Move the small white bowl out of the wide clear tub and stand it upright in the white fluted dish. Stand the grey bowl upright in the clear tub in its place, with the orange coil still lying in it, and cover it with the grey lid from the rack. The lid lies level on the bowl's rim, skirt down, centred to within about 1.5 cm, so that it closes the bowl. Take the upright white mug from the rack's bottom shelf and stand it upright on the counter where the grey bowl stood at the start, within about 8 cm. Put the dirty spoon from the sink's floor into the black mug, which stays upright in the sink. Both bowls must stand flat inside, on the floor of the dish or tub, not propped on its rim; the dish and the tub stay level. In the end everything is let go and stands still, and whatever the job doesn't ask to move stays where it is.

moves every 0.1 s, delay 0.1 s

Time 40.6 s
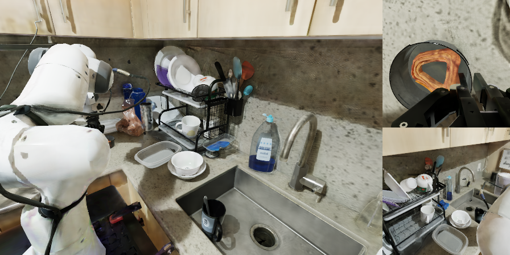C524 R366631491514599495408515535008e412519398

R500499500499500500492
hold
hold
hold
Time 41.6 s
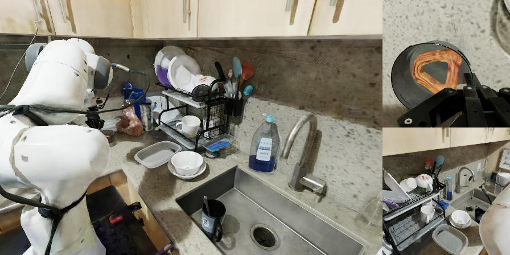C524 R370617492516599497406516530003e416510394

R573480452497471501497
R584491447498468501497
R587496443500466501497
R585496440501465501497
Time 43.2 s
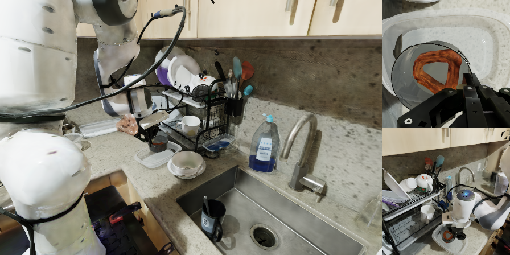C524 R454615451511599509433514427003e447474359

R497493491503495501497
R494493494503497501497
R495494494503498501497
R497494494503499501497
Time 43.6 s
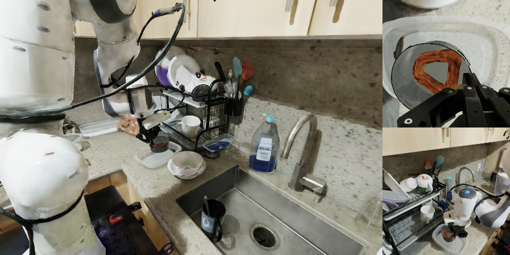C524 R454615450511599510435514425003e447473357

R499494494
R500496496
R500497498
hold
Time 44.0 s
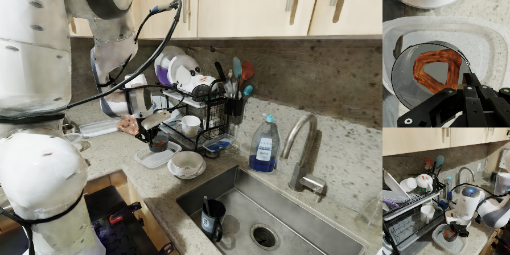C524 R454614449510599512436516425003e446472355

hold
R500501502
R500502502
R500502502
R500502502
R500502502
R500502502
R500502502
R500502502
R500516502
R499530503
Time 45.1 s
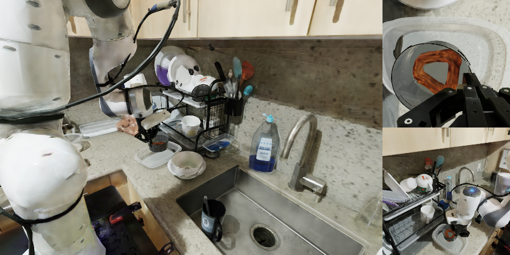C524 R454614448510599512436516425003e447473356

R500540504
R499546505
R499539506
R499531507
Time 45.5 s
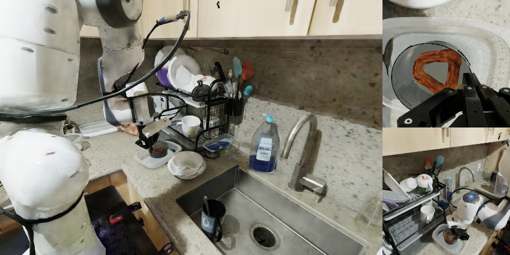C524 R454625448509599512436515425003e450477362

R500518507
R501509507
R501503506
R502500505
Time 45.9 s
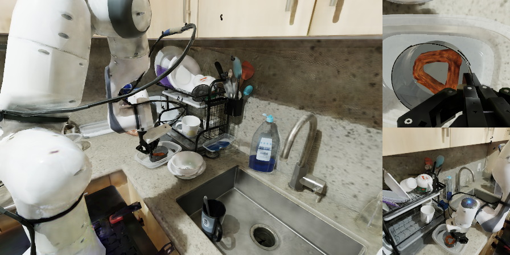C524 R453629449508599511436514425003e453480366

R502500503
R502500503
R501501502
hold
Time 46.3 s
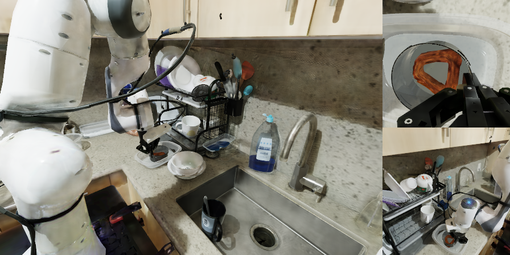C524 R454629449509599512436515425003e452480366

hold
R501501500499500500525
R501500499499500500525
R501500499499500500523
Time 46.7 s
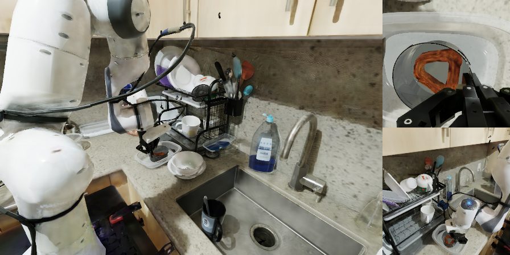C524 R454629450510599512435516425013e452480367

R500500498499500500514
R500501498499500500506
R500501498
hold
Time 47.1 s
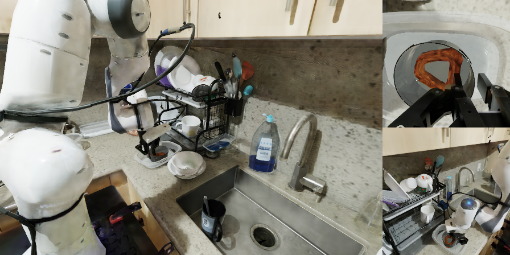C524 R454630449510599512435516425028e452480367

hold
hold
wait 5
R498486499
R497472497
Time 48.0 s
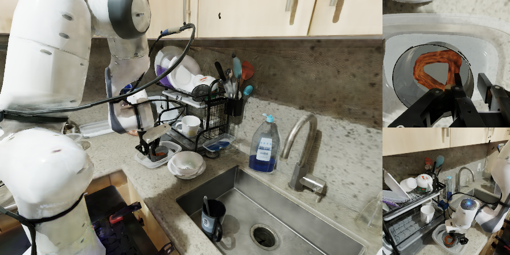C524 R453629450510599511435515425028e452479365

R497452495
R498435492
R504417488501496494500
R510407484500493489500
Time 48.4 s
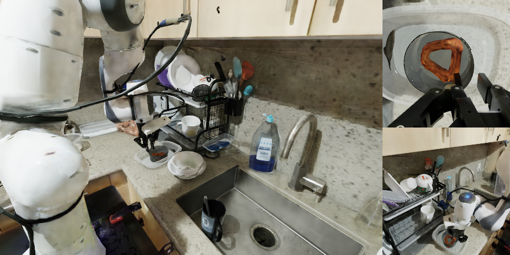C524 R452612452509599512436515425028e445473355

R521402483500488480500
R530401483501484473500
R536402484501482469500
R540404486501480466500
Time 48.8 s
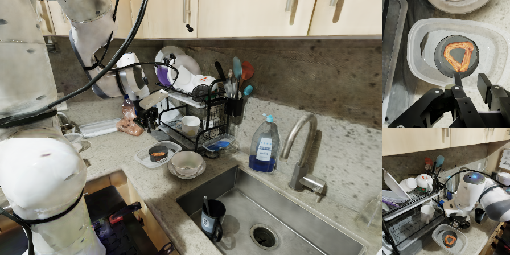C524 R458587452526595515451527417028e433467341

R543407492501479464500
R545410498501478463500
R551418510500477462500
R557425521500476461500
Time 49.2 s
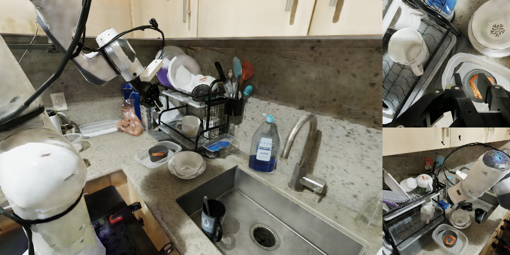C524 R471560453555580526483541410028e422465329

R557440532500478465500
R553453541500479469500
R541469540501482477500
R529480537501486484500
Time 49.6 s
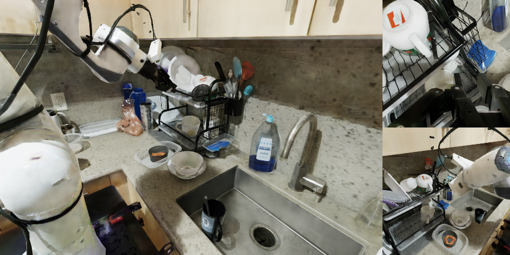C524 R488542461574556537516539409028e420465328

R514492528502490492500
R504498520502493498500
R498501514502495501500
R496502510503496501500
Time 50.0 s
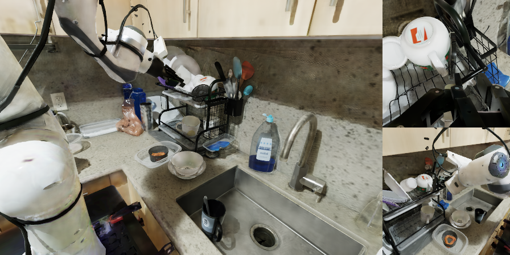C524 R493539466576550541524537410028e423465332

R496502508502496501500
R497503507502497502500
R498503506502498502500
R499503504
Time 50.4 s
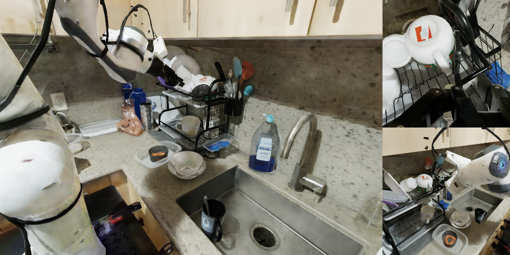C524 R492539467575550543526538411028e424465332

R499502503
hold
hold
hold
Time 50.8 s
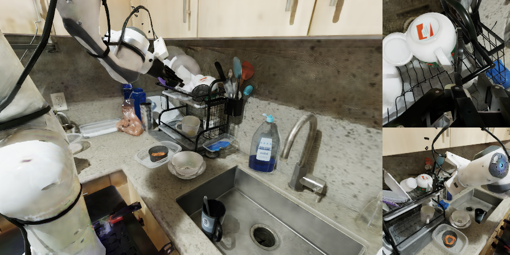C524 R492540468574550544526539412028e425465333

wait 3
R510504504500499501500
R519509510499499502500
R531515517499498503500
R539521524499498505500
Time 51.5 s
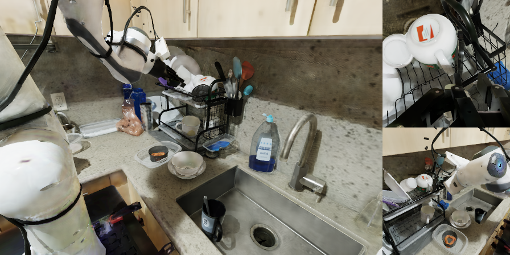C524 R495541469574550544527539412028e428466335

R537522524499498505500
R532522523499498504500
R522518519499499503500
R515514516
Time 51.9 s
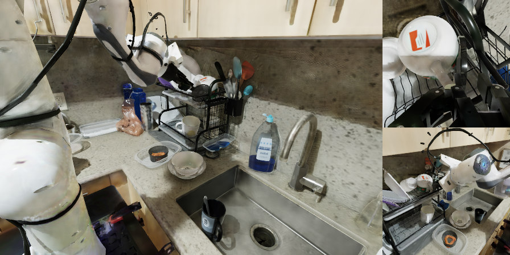C524 R506546474572554545526539412028e437467341

R508508511
R505504507
R502502503
hold
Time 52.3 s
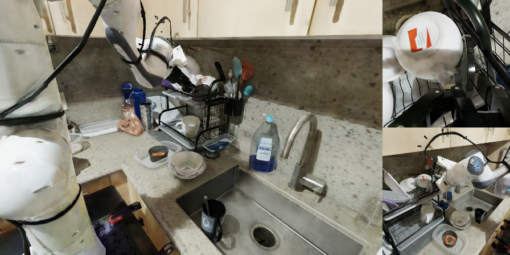C524 R508549477570555545526539412028e442468344

hold
hold
R501500499500500499472
R501500499500500499472
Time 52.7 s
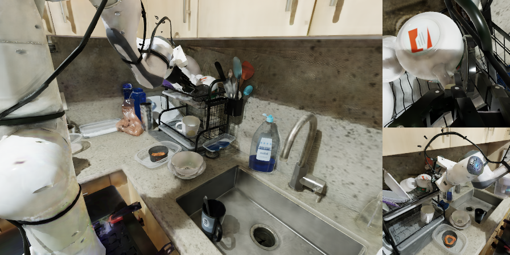C524 R508548477571554545527539412025e442468344

R500500500500500500475
R499501500500500500484
R498501500500500500490
R498501500500500500490
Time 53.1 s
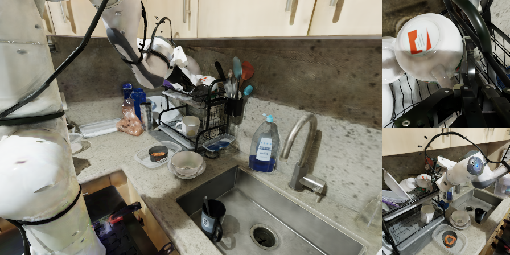C524 R508548477571554545527539412010e442468344

R498501500500500500490
hold
R496490494501503495490
R493479489503505490490
R487465481504507484490
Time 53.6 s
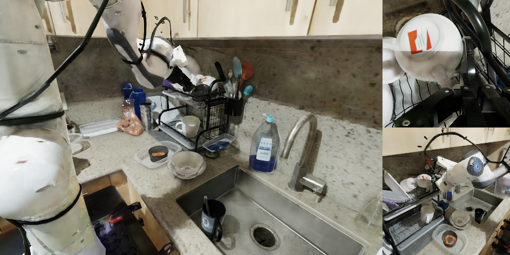C524 R508548477573552545526539412010e440468343

R482453473506509479490
R467446464506510478490
R455446456506510479490
R439459451514513487490
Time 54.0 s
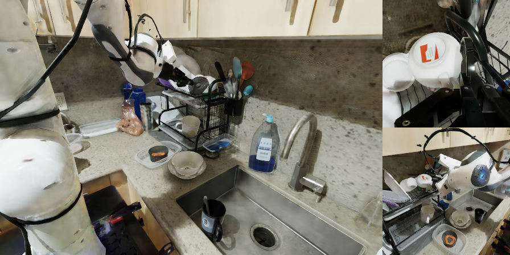C524 R500536473584535541527540412010e432466339

R430472446522517496490
R424493445532522506490
R423508446539525513490
R439538458537524515490
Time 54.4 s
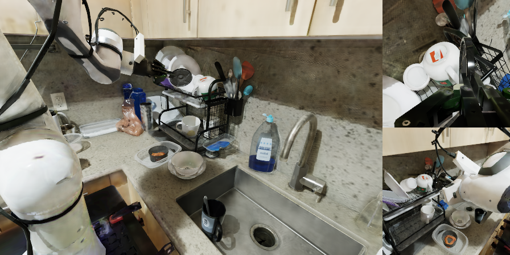C524 R475531462590526535511565425010e421466332

R457563469533521515490
R477584481526518513490
R488599490522516513490
R492604499519514513490
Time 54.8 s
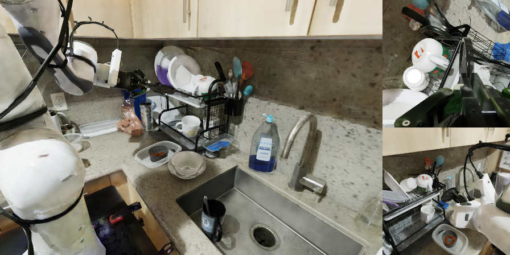C524 R461552454592527529489588453010e425468341

R493607505519513513490
R490607507518513513490
R487606508518513513490
R487598508516512511490
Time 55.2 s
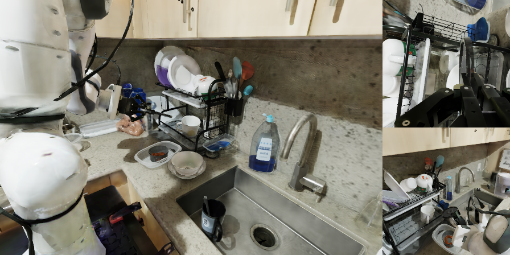C524 R458579455591532526475593473010e439475360

R489590507514512509490
R492570505511510507490
R495552504508509505490
R498529503504506503490
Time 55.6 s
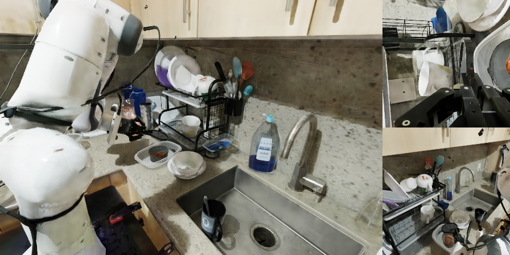C524 R453605456590538523464593490010e446488379

R501511503501504501490
R503500502
R504495501
R505495499
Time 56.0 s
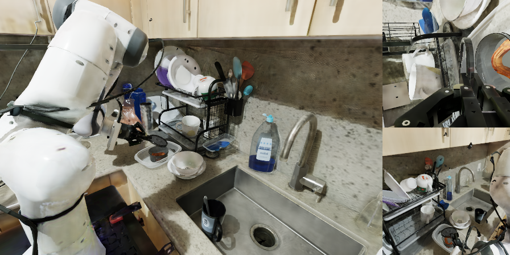C524 R453607457589539523462592492010e447492383

R505496498
R504497498
R503498498
R502498498
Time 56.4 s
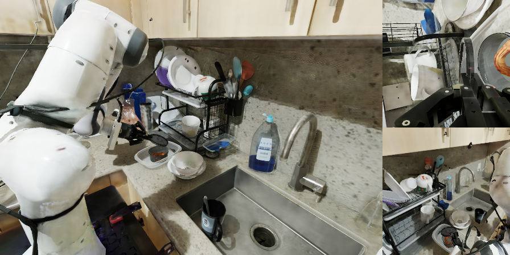C524 R454606457590538522463593493010e447492383

R501499498
R500499498
R500499498
R500499498
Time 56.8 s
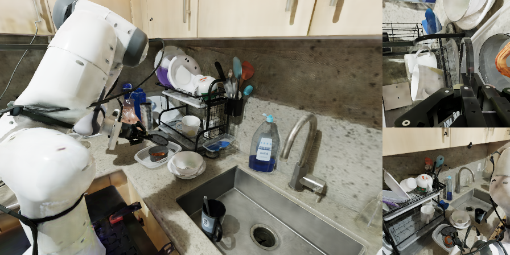C524 R454606457590538521463593491010e447492383

hold
hold
hold
hold
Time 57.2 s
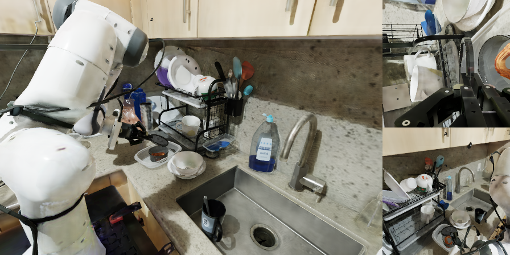C524 R454606457590538521463592491010e447492383

hold
R500508498
R501518496
R501524495
R500529495
R499527498
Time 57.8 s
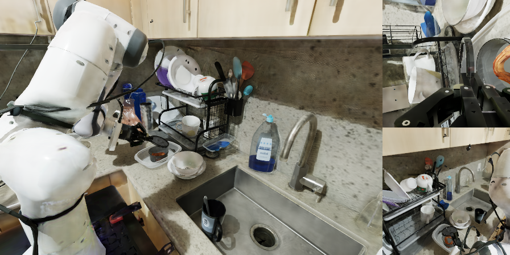C524 R455609455591538520464593489010e447493384

R498524501
R498518504503499500490
R498513506504499500490
R499510506504499500490
